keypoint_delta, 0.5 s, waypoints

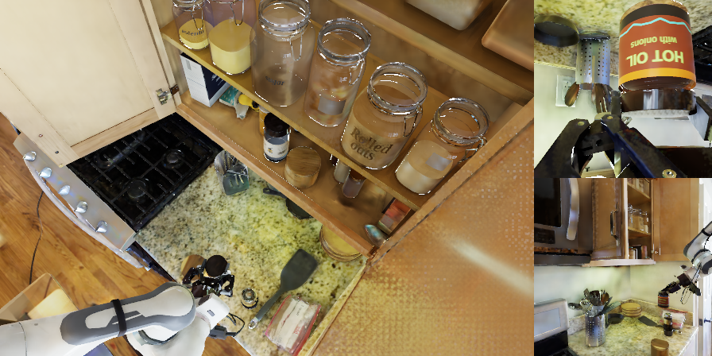R -141 1055 255, 15 56 82, -98 0 18, 66. Camera 1361, 1 89 46, 100 -1 0

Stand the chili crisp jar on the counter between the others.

R470658487460507502539506488
